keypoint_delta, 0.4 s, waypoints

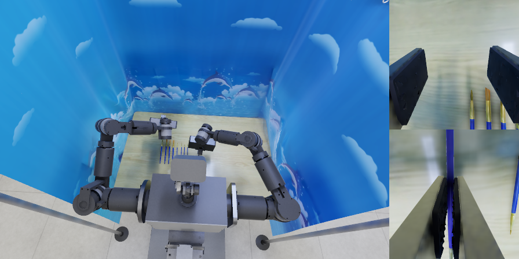R 58 1226 575, -9 100 1, -99 -9 10, 4. L -188 1127 718, -21 85 48, 97 23 0, 46. Camera 1273, 2 85 52, 100 -2 0

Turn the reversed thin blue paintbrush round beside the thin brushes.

R452531496493499496502500492 L500500500496499500504501500
